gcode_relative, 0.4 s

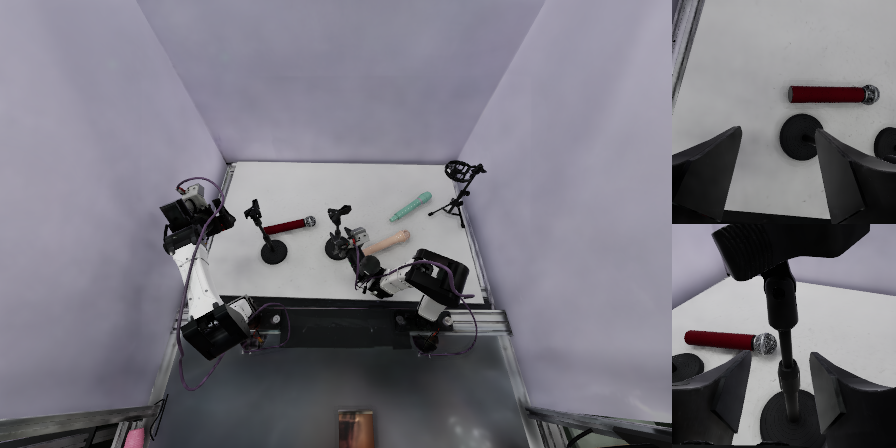R 273 -6 181, 89 44 14, 45 -89 -9, 55. L 280 392 242, 80 0 -60, 20 -94 28, 66. Camera -168 -9 978, 51 2 -86, 1 -100 -1

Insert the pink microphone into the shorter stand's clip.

T1 G91 G1 X-16.2 Y-42.0 Z15.7 A12.0 B4.7 C-4.6 S69.3
T2 G91 G1 X-0.2 Y0.0 Z-0.3 A0.0 B0.0 C0.0 S66.8
